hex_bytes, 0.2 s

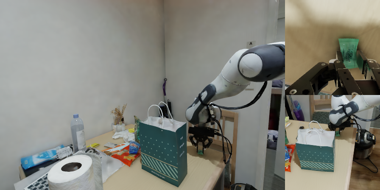R 344 493 822, 0 100 0, -89 0 45, 29. Camera 506, -1 15 99, 100 4 0

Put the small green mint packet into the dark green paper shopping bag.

82A80B6267C77F5832FED
